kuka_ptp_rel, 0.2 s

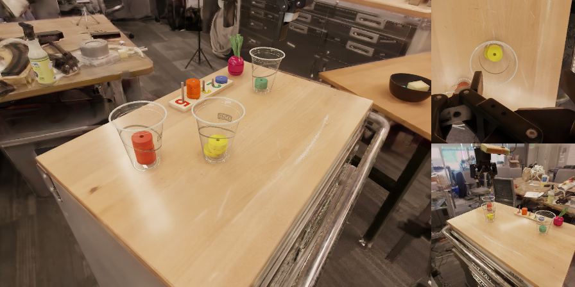R joints -6 5 17 -114 -3 119 -77, 561 101 235, 1 -2 -100, -100 -2 -1, 87. Camera 341 455 348, 49 -62 -62, -77 -64 4

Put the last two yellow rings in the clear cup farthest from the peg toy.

PTP_REL {A1 0.04, A2 0.08, A3 -0.01, A4 0.06, A5 -0.14, A6 0.01, A7 0.10}
GRIP(86.2)
